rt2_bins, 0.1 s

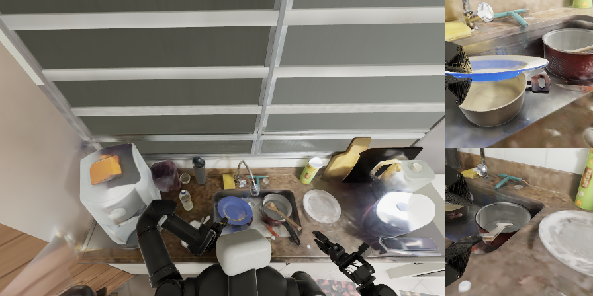R 270 -429 248, 74 35 -58, -47 -35 -81, 50. L 392 38 160, 66 -46 -59, -48 34 -81, 5. Camera -40 46 1378, 63 1 -77, 0 -100 -2

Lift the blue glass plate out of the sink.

0 128 128 128 128 128 128 118 125 119 135 122 121 119 255
